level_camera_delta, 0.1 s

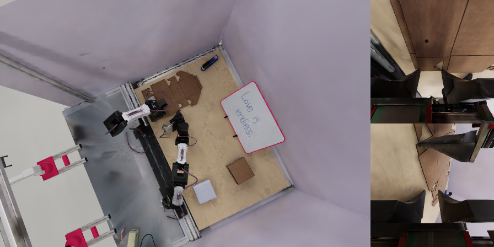R -50 1463 203, -42 48 77, -9 -87 49, 35. L -184 1476 178, 1 100 0, 89 -1 45, 63. Camera 1490, 0 100 9, 100 0 0

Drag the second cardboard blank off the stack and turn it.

R499499500500499500499 L499502500500500501499
